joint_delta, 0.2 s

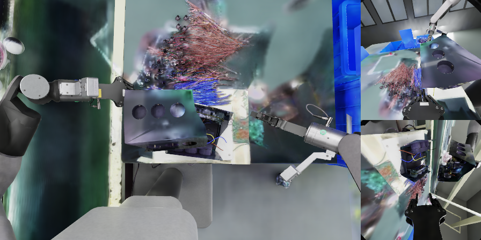R joints 38 102 -78 -100 -61 -41 -40, 310 -314 179, 37 78 -51, 10 51 86, 36. L joints -22 48 33 -104 -20 16 -62, 381 51 187, 7 -84 -54, -99 0 -13, 3. Camera 255 -118 848, 6 6 -100, 1 -100 -6

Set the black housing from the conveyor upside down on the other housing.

R500500500500500500500501 L414418579509569543479497
